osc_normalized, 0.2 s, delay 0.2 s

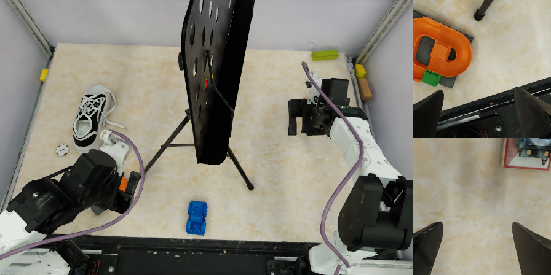R 405 -328 89, 50 2 -87, 5 -100 0, 82. L 176 195 158, 49 -17 -86, -33 -94 0, 83. Camera -7 -29 884, 42 0 -91, 3 -100 1

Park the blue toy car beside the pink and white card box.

[-0.150, 0.108, 0.007, 0.001, 0.006, 0.003, -1.00, 0.001, -0.003, 0.000, 0.000, 0.000, 0.000, -1.00]
